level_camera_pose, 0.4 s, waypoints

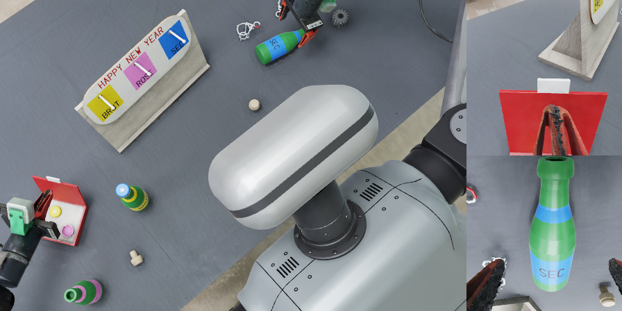R 143 979 560, -22 97 -12, 49 0 -87, 78. L -401 940 140, 20 39 90, 98 0 -21, 0. Camera 1064, 0 97 24, 100 0 0
R536745390478597488549500413078 L400735285520539590598500479000

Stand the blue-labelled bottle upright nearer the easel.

R532759388478597488549500413078
